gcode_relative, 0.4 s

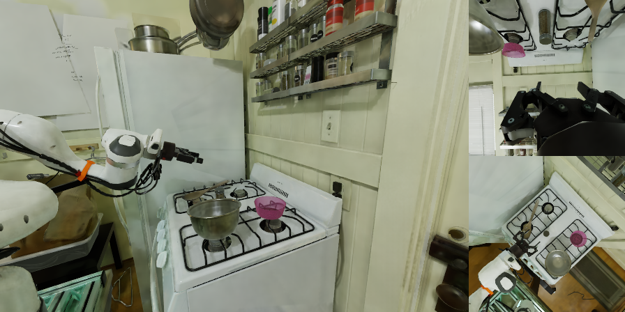R 475 340 235, 94 -3 -33, 5 100 5, 87. Camera 308 -416 402, 38 90 -21, 92 -40 -4

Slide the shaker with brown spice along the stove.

G91 G1 X-6.3 Y-12.5 Z-105.9 A-1.6 B2.6 C1.3 S87.0
